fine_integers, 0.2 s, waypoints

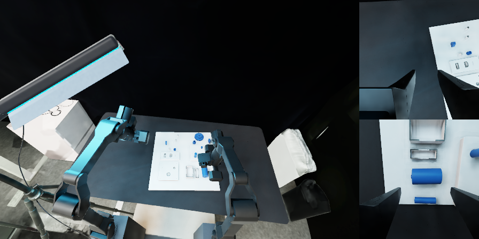R 307 -208 87, -1 14 -99, 100 9 0, 71. L 386 189 212, 46 -6 -89, -11 -99 1, 32. Camera -44 -67 861, 66 4 -75, 7 -100 1
30724,-20796,8692,-20474,-22429,-1449,7086,38604,18905,21178,30129,-1572,7415,3228

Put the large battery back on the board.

30406,-21375,10012,-20454,-22395,-1372,7183,38602,18897,21156,30122,-1577,7418,3190
